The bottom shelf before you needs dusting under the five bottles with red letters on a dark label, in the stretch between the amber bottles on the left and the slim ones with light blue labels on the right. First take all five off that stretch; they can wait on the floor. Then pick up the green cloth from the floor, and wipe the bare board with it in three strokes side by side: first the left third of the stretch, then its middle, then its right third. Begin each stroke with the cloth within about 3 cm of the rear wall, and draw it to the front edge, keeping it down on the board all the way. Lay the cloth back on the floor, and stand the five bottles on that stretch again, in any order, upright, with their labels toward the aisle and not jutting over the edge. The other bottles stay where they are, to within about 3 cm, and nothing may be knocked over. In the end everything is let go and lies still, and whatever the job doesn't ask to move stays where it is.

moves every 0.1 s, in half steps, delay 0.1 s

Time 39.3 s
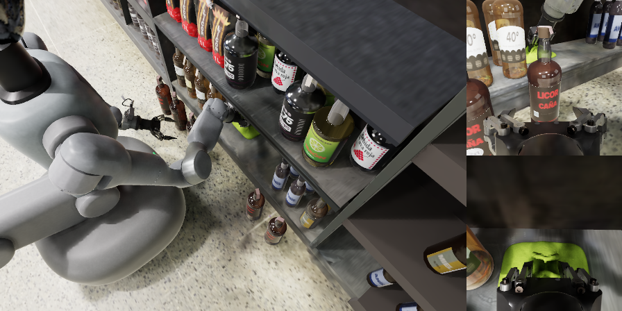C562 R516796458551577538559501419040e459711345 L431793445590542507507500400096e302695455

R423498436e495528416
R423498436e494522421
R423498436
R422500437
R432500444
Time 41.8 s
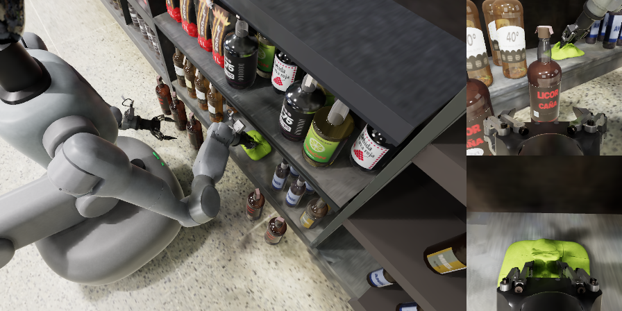C562 R522795427552576538559501419038e466711313 L431793445590542507507500400096e302695455

R416506433
R424506438
R435506447
R485484469e488500466
R536454492e506492485
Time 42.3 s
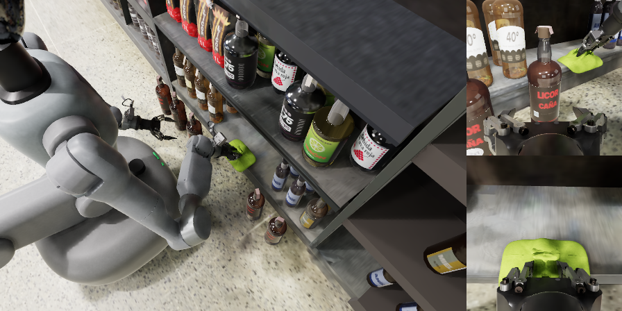C562 R503796414550578538560501420038e462713299 L431793445590542507507500400096e302695455

R605454503
R646468504504502495490
R670486492501504496490
R670492489498504496490
R661502495498504496490
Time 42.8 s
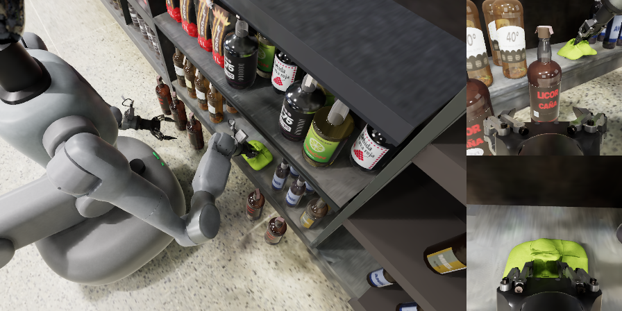C562 R527792414549578539561502421037e468708301 L431793445590542507507500400096e302695455

R652510500501504496490
R605520506
R570522507
R531512508
R512504501
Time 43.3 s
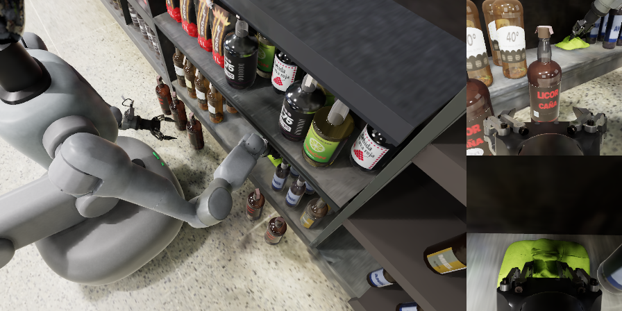C562 R553795416551577539560501420037e475704312 L431793445590542507507500400096e302695455

R502504497
R502502497
R502502497
R502502497
R502502497
R502502497
R502502497
R502502497
R502502497
R502502497
R502502497
R485502484
R467502471
R441504452
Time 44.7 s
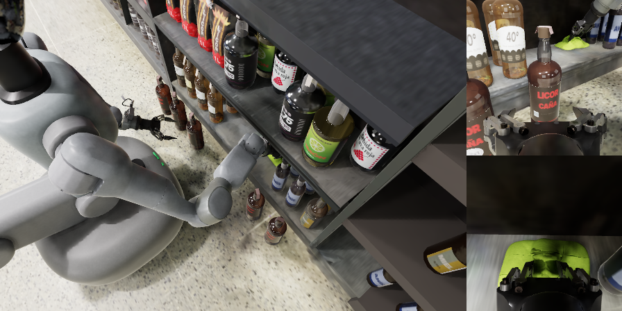C562 R552795415551576539559501420037e474704311 L431793445590542507507500400096e302695455

R429504438
R420506433
R418506432
R416506433
R417506431
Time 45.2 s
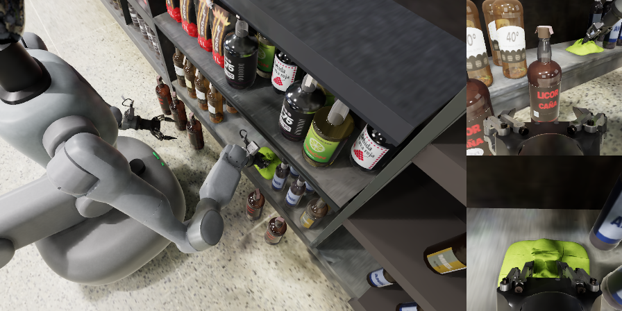C562 R535795402552576539559501419037e469705293 L431793445590542507507500400096e302695455

R416506433
R416506433
R409502438507500508490
R411488449519500511490e460472416
R423488473530500517490e459474425
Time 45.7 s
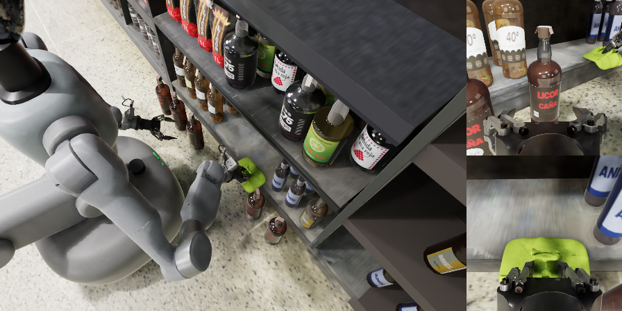C562 R511797387548577542559507420037e461702276 L431793445590542507507500400096e302695455

R439492495539502519490
R453504513539504519490
R455520517537502520490
R461526523536502522490
R462530521534500525490
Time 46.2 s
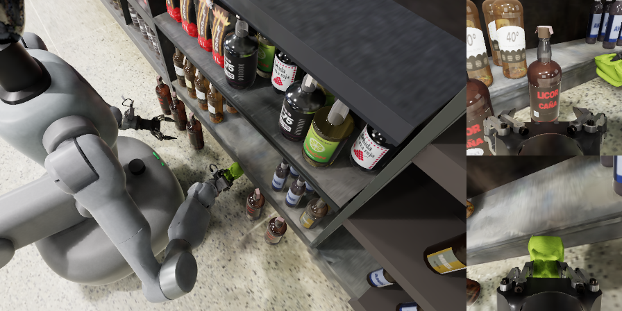C562 R493800389533567566554545428037e453699265 L431793445590542507507500400096e302695455

R467524521528500523490
R480522513520500520490
R485518524510500510490
R487522530e478532526
R479518549e475540534
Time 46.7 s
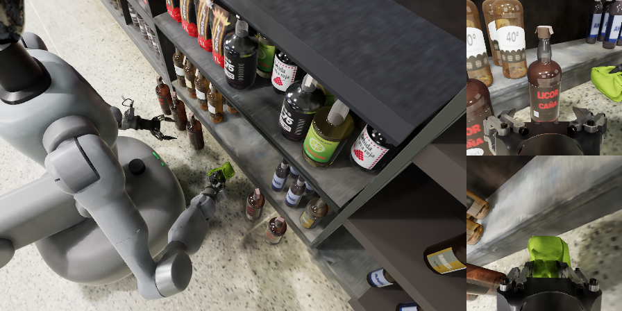C562 R483807394521559578545565438037e448705267 L431793445590542507507500400096e302695455

R475522554
R471526556504500501490
R470530555506500502490
R497522518496502495490
R525512486488502489490
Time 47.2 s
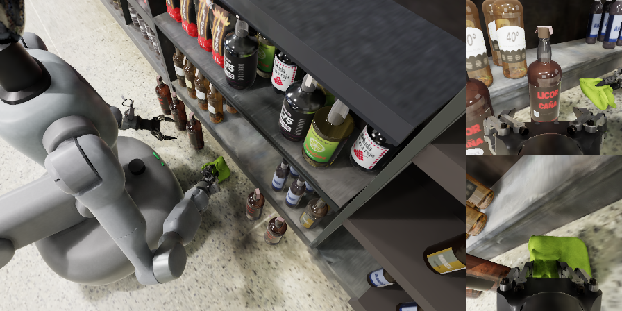C562 R475814405521558579544566439037e443713275 L431793445590542507507500400096e302695455

R543504465480500483490
R547504460477500481490
R543504462475498477490e502494491
R540506463472498474490e500498497
R536506472466502472490
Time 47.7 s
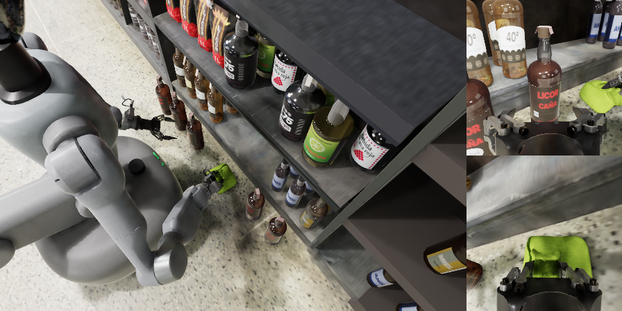C562 R483819395530569565553545428037e444712275 L431793445590542507507500400096e302695455

R526506485461500469490
R514498505472494474540
R507496510480490480540
R505478496488488486540
R498458489496488489538
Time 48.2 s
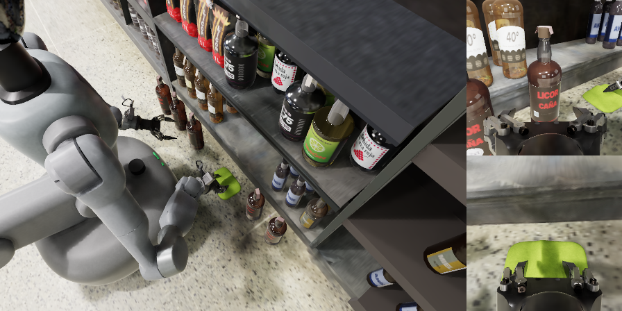C562 R486821390544577547562512422065e445713278 L431793445590542507507500400096e302695455

R497432468496482485524e509462444
R490420453495478484514e511446428
R497428460496482485500
R506442475500488487500
R506470489500494493500
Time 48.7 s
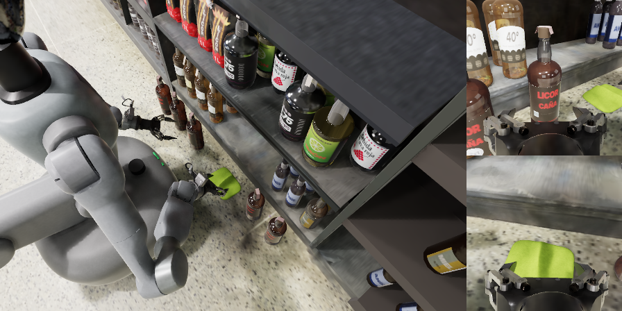C562 R483808382544574550573502432096e447705267 L431793445590542507507500400096e302695455

R507486498
R510490503
R510490503
R510490503
R510492503
R508494503
R506494502
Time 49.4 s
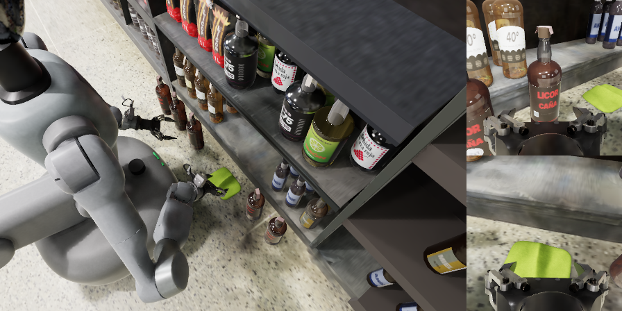C562 R483805381544574551575501434096e448703265 L431793445590542507507500400096e302695455

R504496501
hold
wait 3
L524508501500506500500
L550516502500512500500
L580520509501510498500
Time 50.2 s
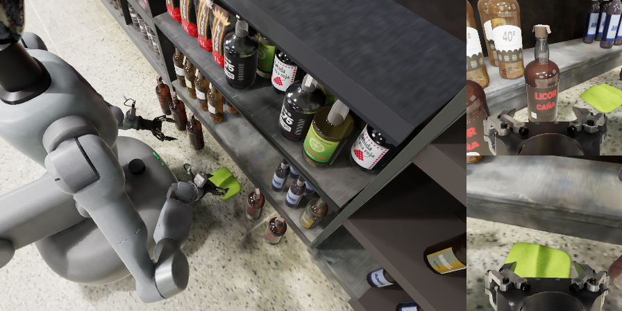C562 R483805381545573551575501434096e448703265 L434793444591542503504500400096e305696454

L594524510502506501500
L591518505
L578512506
L543512502500500500460
L520506500500500500460
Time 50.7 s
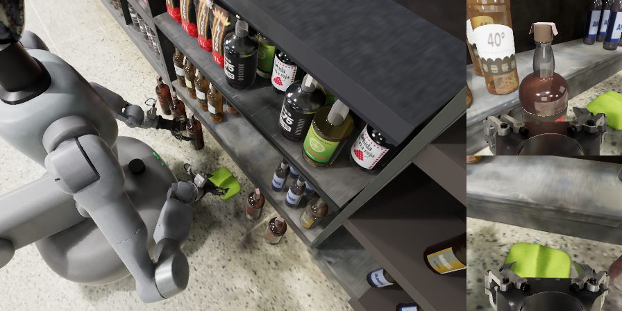C562 R483805381545573551575501434096e448703265 L455797445591542500500501400091e317706453

L502506501502500501460
L500504500500500500460
L500504500500500500460
L497504500499500502460
L497504500
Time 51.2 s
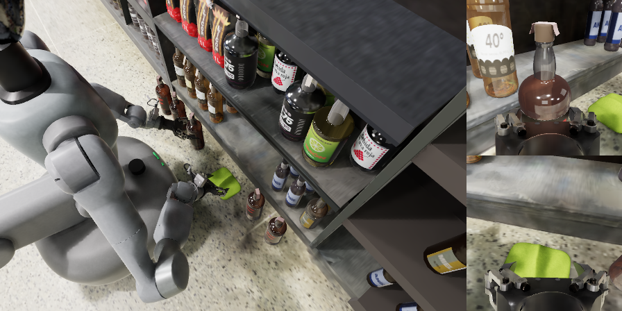C562 R484805381545573551575501434096e448702265 L457797445591541500500501400075e319707452

L497504500
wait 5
R504486478504500495500 L498492499
R506474455510498490500 L498482499
R510464413515496486500 L504456495
R520456385520496483500 L512430491
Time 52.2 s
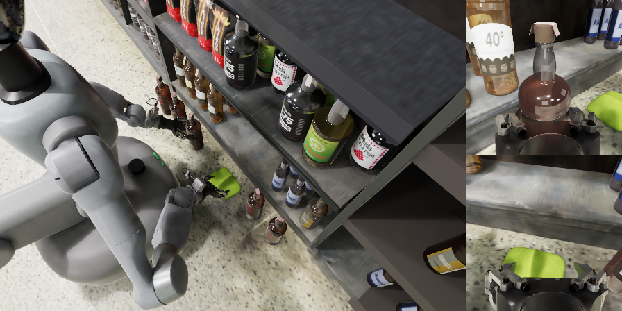C562 R485800376548567556575501434096e448698260 L455797445590544500500500400075e318706453

R542466369517502480500 L542402464502498491490
R556482367514508481500e486442452 L574380438501496488490
R567500376513512482500e475470469 L591376408498496486490
R576512380511514486500 L593382397498494486490e527546453
R563514408507512490500 L593386397500492487490e537556440
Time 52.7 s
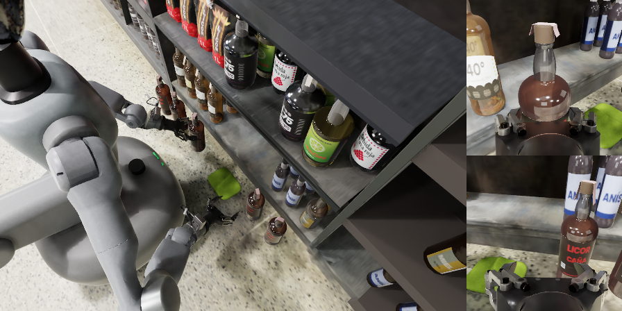C562 R497792348561547564572502430096e446683248 L462784433588547504504501400075e318707451

R543514432503508492500 L591386401500492487490
R517510467e472510494 L601388413500490487490
R502510484e469510492 L610392422500490487490
R498504496 L628414475500488487490
L637440527501484488490
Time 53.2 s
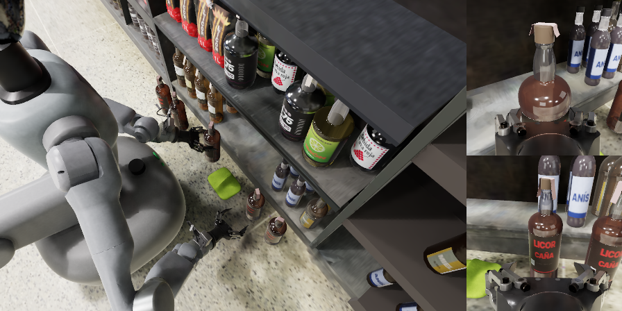C562 R505794337566542562569500427096e442684246 L483768410588546511512501401075e333720436

R496506499 L638470572503480492490e613524462
R494508498e478508496 L633480579502480491490e613512469
R494506498e475508494 L633482576502482491490
L633480576502482491490
L631478575502482491490
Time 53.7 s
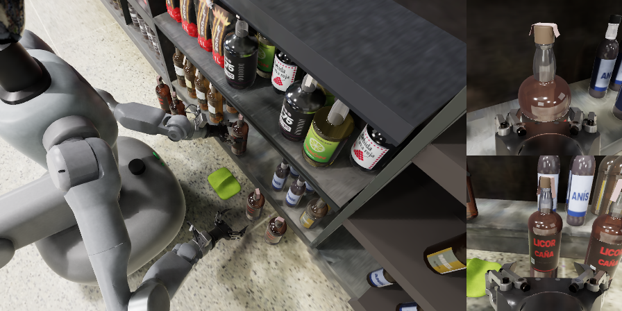C562 R504794337566543562568500427096e439685246 L513768424586545523525501403075e360724428

L629478571500484493490
L607484554500490493490e607462510
Re474506495 L586486541503496492490e587460520
Re472508494 L548498523504498495490
L521504508
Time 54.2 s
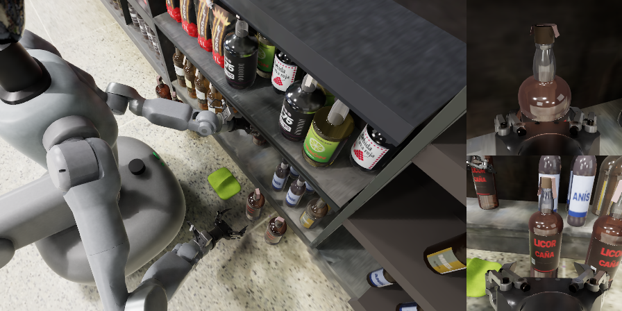C562 R504794337566543562569500427096e438685245 L537769436585544530533501406075e384718428

L507502500500500497523
L504502501501500498523e509488522
L476496492501500498520e485498531
Re475506497 L454482488504500498507
Re471508496 L419474468
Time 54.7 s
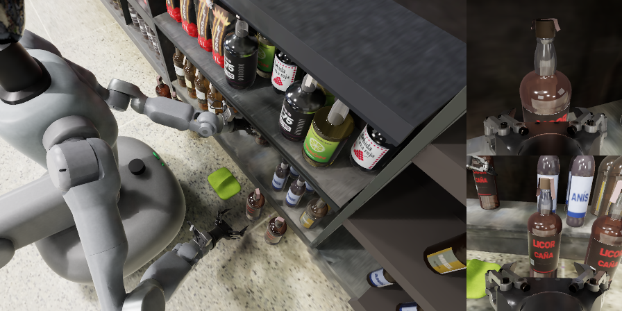C562 R505794337566542562569500427096e436686245 L535771436585543531534501406096e384717431

L400464453
L418464459
L447466468e450504520
L478470486e480498517
Re484504498 L495484496
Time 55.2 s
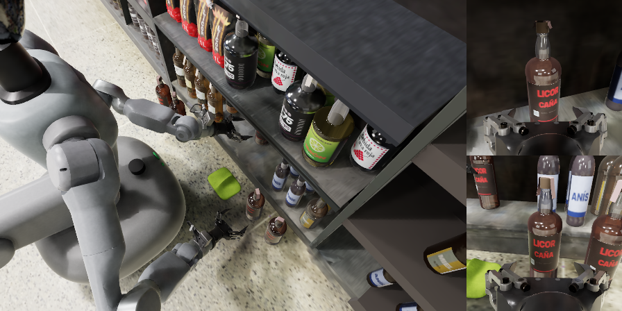C562 R505794337566542562568500427096e433687245 L516767429585543531533501406096e367721435

Re486504499 L504488501
L503490502
L503490502
L503490502
L503492502
